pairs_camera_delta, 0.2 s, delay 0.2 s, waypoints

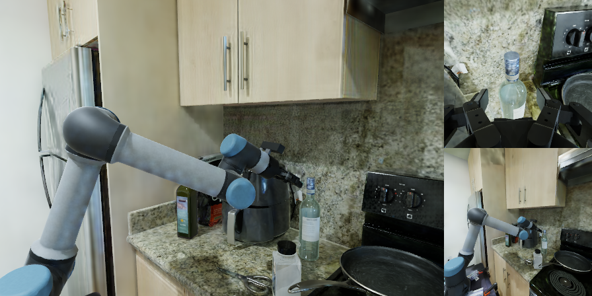R 247 119 955, 77 45 46, 46 12 -88, 66. Camera 544, -1 -99 -13

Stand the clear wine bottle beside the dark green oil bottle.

position x=+79 y=+38 z=+46 rotation rx=-0.3 ry=+0.1 rz=-0.6
